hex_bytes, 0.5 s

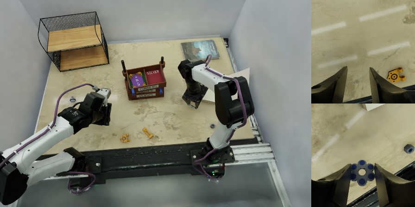R 186 836 436, 29 96 2, 81 -23 -54, 42. L -247 809 350, 11 83 55, 98 0 -19, 40. Camera 902, -1 88 47, 100 1 0

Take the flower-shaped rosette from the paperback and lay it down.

62B73D8249404705BCFFF8008008008008008008C9
